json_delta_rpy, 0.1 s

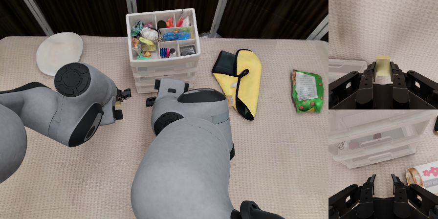R 560 -34 81, 55 1 -84, -10 -99 -8, 28. L 556 133 105, 30 -5 -95, -11 99 -9, 24. Camera 236 -24 834, 36 0 -93, 0 -100 0

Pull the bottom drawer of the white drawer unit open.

{"right": {"position": {"x": 3.6, "y": 0.9, "z": -5.3}, "rotation": {"roll": -0.8, "pitch": -0.2, "yaw": 1.3}}, "left": {"grip": 0.00}}
